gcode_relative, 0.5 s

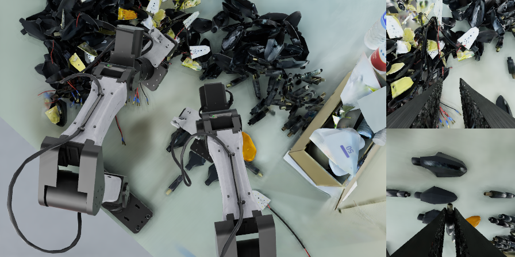R 257 107 57, -1 9 -100, 99 12 0, 16. L 327 332 92, 58 1 -81, 0 -100 -1, 33. Camera 77 6 1052, 18 15 -97, 65 -76 0

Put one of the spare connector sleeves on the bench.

T1 G91 G1 X-34.8 Y-16.7 Z-1.7 A0.1 B0.0 C18.3 S1.7
T2 G91 G1 X6.9 Y-42.3 Z-8.4 A-0.6 B5.4 C1.7 S31.6
